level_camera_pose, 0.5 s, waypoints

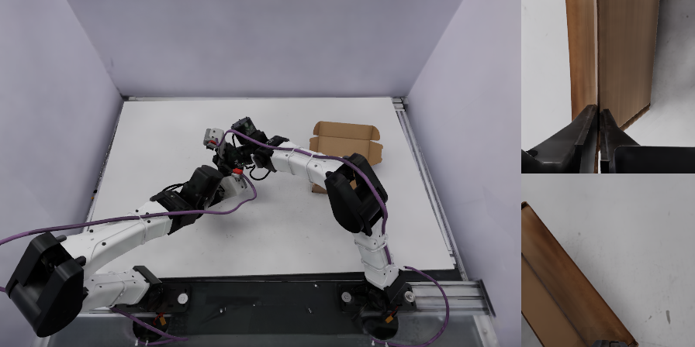R -129 761 461, -81 58 8, 12 3 99, 0. L -178 754 393, 7 72 69, 45 60 -66, 1. Camera 862, 0 86 51, 100 0 0
R468690365419558508512503599000 L456688348507572569545560434001

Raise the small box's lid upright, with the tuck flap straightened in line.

R468693365419558510513501599000 L455690347506574567544558432000
